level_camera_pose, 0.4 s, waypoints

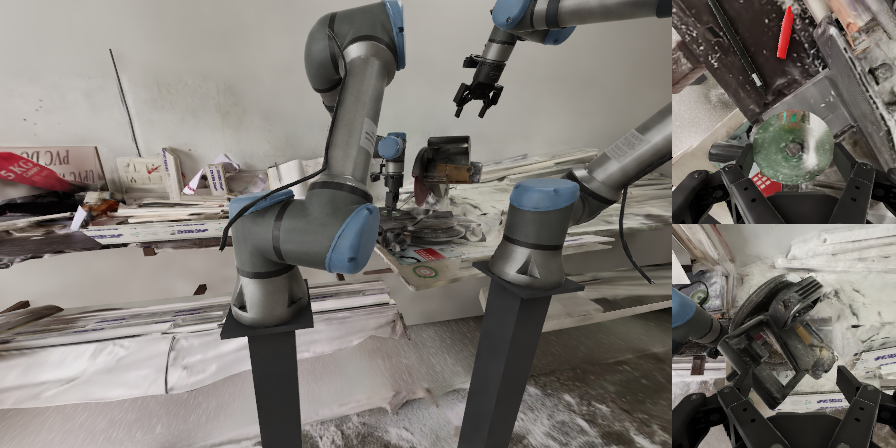R 466 -107 925, -8 89 46, 98 0 18, 87. L 234 260 998, -1 100 0, 41 0 91, 84. Camera 312, 0 29 96, 100 1 0
R616473481492589546598500518087 L559565499499600500541500591084

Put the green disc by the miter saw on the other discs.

L546550509500600501543500590077
